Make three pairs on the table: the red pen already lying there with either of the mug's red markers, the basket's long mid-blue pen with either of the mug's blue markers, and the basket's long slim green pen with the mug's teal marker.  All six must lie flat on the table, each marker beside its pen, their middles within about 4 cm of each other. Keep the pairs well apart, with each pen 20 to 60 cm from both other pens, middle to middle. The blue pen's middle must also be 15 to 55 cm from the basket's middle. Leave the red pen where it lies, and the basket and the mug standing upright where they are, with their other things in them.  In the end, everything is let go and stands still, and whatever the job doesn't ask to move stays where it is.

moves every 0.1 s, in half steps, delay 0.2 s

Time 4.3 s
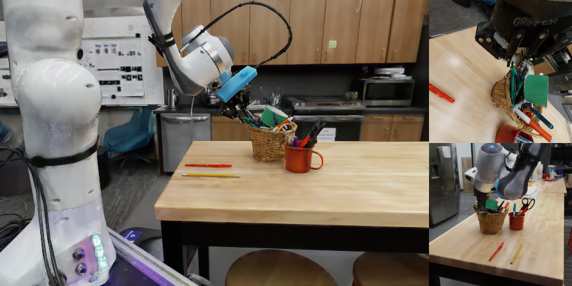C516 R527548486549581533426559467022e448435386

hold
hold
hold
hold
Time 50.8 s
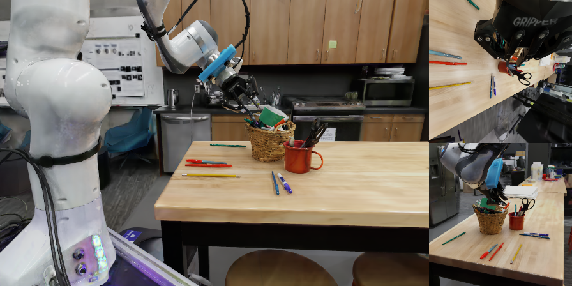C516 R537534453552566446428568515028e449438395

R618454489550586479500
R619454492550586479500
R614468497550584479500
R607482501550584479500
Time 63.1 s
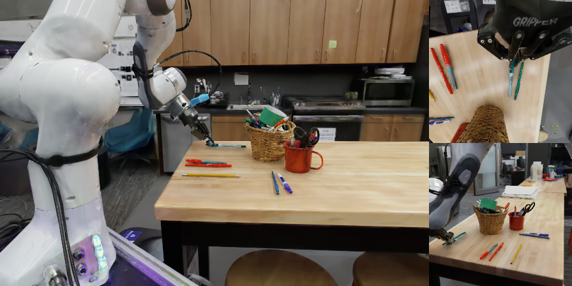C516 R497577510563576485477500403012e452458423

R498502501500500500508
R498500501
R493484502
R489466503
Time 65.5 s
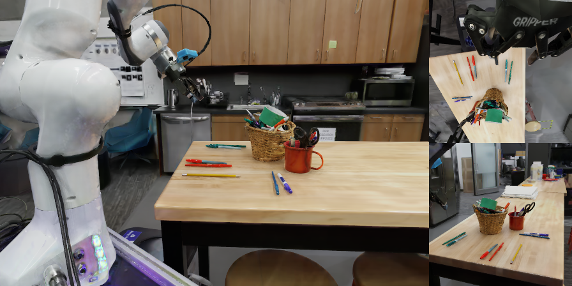C516 R487535513563576485477500403080e443444409

hold
hold
R500496498
R501498496
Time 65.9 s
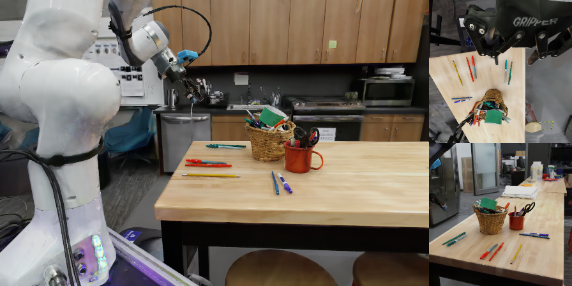C516 R487535513562577485477499403080e443445410

R501498496
R501498496
R501498496
hold
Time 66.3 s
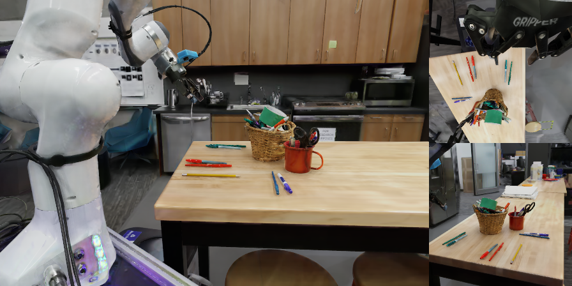C516 R487535513562577485477499403080e443445410

hold
hold
hold
hold
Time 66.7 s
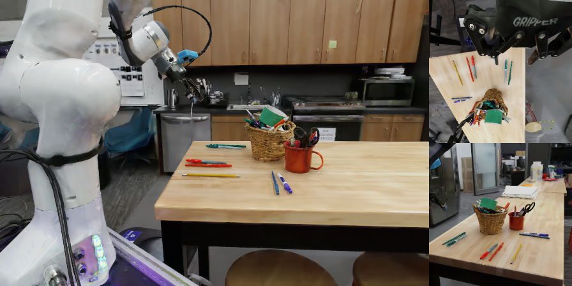C516 R487535513562577485477499403080e443445410

hold
hold
hold
hold
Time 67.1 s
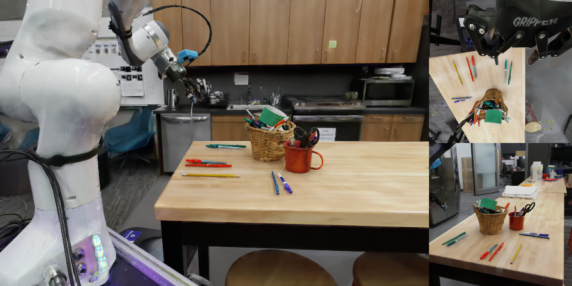C516 R487535513563577485477500403080e443445410

done
